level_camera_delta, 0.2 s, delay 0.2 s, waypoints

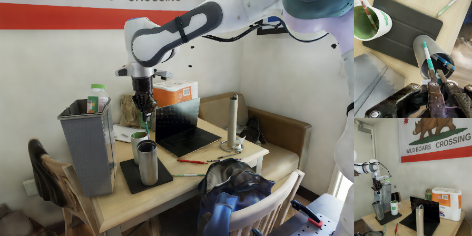R -128 275 732, 0 100 6, 72 4 -69, 6. Camera 586, -1 36 93, 100 3 0

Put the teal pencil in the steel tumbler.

R490555503500500503494
